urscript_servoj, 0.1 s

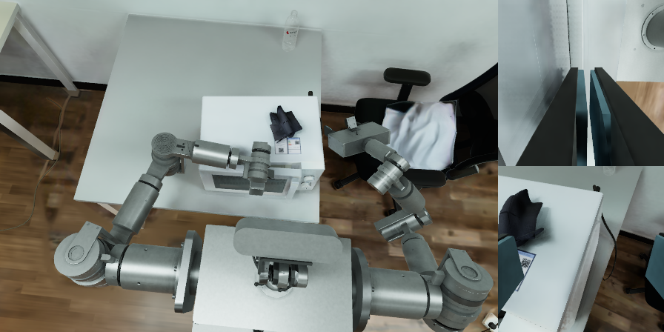R joints 142 -86 45 110 22 -97 -143, 493 -200 132, 67 35 -66, 41 -91 -6, 79. L joints 6 105 8 -77 -82 84 -4, 346 49 -11, 6 2 -100, -100 -1 -6, 3. Camera -37 54 1063, 37 2 -93, 10 -100 2
servoj([2.4815, -1.4930, 0.7858, 1.9268, 0.3881, -1.6860, -2.4954]) # right
rq_move(9) # right
servoj([0.1099, 1.8343, 0.1354, -1.3432, -1.4295, 1.4609, -0.0693]) # left
rq_move(246) # left

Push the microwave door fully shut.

servoj([2.4815, -1.4975, 0.7812, 1.9246, 0.3852, -1.6829, -2.4953]) # right
rq_move(8) # right
servoj([0.1069, 1.8381, 0.1375, -1.3260, -1.4271, 1.4550, -0.0558]) # left
rq_move(245) # left
